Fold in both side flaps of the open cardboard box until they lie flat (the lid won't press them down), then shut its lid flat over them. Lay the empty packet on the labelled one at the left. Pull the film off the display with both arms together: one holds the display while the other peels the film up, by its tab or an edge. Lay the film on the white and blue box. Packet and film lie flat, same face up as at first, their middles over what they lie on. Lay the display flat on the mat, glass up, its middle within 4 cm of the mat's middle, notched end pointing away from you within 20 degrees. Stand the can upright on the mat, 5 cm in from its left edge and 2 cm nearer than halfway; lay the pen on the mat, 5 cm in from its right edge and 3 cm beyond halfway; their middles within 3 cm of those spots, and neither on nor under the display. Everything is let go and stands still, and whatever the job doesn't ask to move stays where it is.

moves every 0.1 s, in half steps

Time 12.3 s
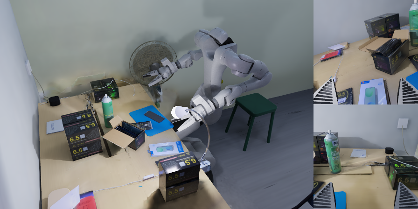C535 R478722645412534468465498594119e628686713 L523730524413539471480526594119e673690591

Re513510475
Re526518450
Re531522435
Re529520430
Re525518428
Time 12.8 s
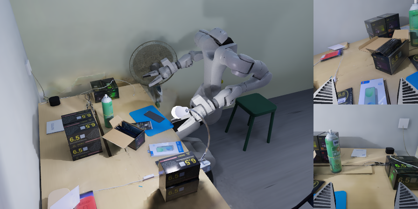C535 R478723645412534468465498594119e634689701 L523730524413539471480526594119e673690591

R497498503e523516428
hold
hold
hold
hold
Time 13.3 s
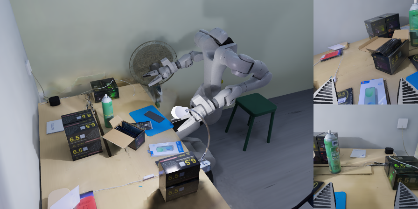C535 R478722645411534468465498594119e636691695 L523730524413539471480526594119e673690591

hold
hold
hold
hold
R478512454501488498460 L467512491506514494460
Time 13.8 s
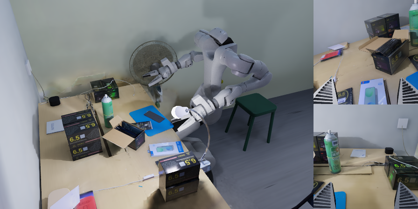C535 R477723644412535467464498593110e633694693 L523732524413541473482525595110e670693587

R454526407504476495460 L434524483513530488460
R437526383504472495460 L405508475514534490460e383668315
R434520381503472497460 L397502474513534492460e370628291
R431518382503470499460 L399506473514536490460
R430520386503470499460 L402510472513536488460
